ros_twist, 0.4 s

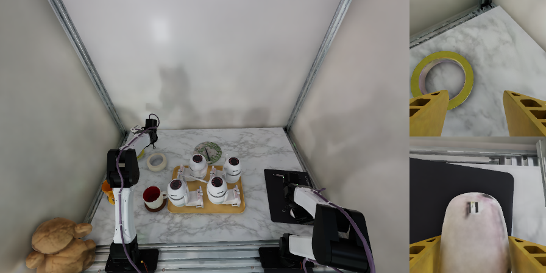R 166 -442 33, -3 -59 -81, -100 -3 5, 61. L 576 387 88, 47 57 -68, 81 -59 7, 54. Camera -116 -2 841, 69 1 -72, -1 -100 -2

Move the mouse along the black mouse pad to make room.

right_twist: {linear: {x: 0.000, y: 0.000, z: -0.011}, angular: {x: -0.01, y: 0.00, z: 0.00}}
right_gripper: {position: 0.020}
left_twist: {linear: {x: 0.027, y: 0.037, z: -0.009}, angular: {x: 0.02, y: -0.02, z: 0.18}}
left_gripper: {position: 0.055}
